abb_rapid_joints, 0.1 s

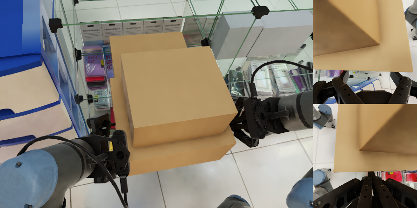R joints -63 -71 -45 -126 104 -65, 249 -286 742, 31 41 -86, 94 -1 34, 1. L joints -115 -75 -53 -105 80 67, 253 9 734, 44 -41 -79, -87 0 -49, 88. Camera 16 5 1319, 49 -18 -86, -20 -98 9
T_ROB_R: MoveAbsJ [-63.4,-71.0,-44.8,-126.1,103.5,-64.6], vmax, fine, tool0;
T_ROB_R: g_MoveTo 0.6;
T_ROB_L: MoveAbsJ [-115.4,-75.0,-53.3,-105.5,79.6,66.9], vmax, fine, tool0;
T_ROB_L: g_MoveTo 87.6;

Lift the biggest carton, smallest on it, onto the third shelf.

T_ROB_R: MoveAbsJ [-65.7,-72.3,-44.5,-125.3,105.1,-66.9], vmax, fine, tool0;
T_ROB_R: g_MoveTo 0.0;
T_ROB_L: MoveAbsJ [-114.1,-75.9,-53.0,-105.2,78.3,68.1], vmax, fine, tool0;
